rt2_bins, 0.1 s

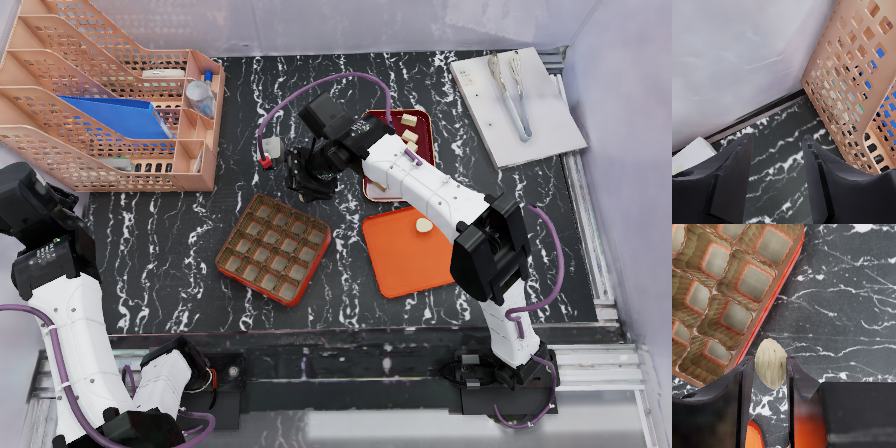R 339 83 114, -5 62 -78, 100 4 -2, 24. L 259 518 245, 47 78 -42, 88 -46 13, 40. Camera -10 23 894, 34 0 -94, -1 -100 -1

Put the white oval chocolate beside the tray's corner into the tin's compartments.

0 117 136 126 126 129 134 220 128 128 128 128 128 128 144
